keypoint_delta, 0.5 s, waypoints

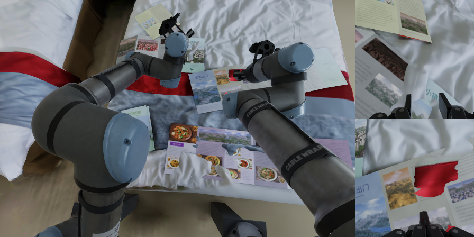R 249 646 378, -13 93 36, 98 17 -8, 0. L -3 661 605, 7 71 70, 78 -48 41, 39. Camera 738, -4 96 29, 100 4 0

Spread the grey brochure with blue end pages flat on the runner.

R500538499504501500495499501 L540472366537566409484542416
